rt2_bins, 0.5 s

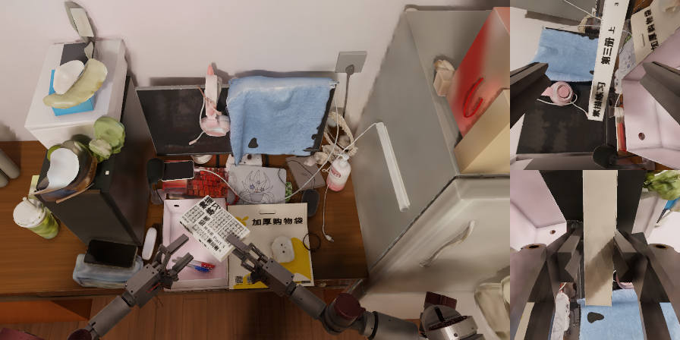R 371 20 210, 65 76 1, 13 -12 98, 26. L 358 132 239, 71 -69 -15, -22 -2 -98, 83. Camera -24 -15 1322, 49 -3 -87, -4 -100 1

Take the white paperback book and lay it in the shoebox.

0 128 128 128 128 128 128 255 128 128 118 153 111 120 0
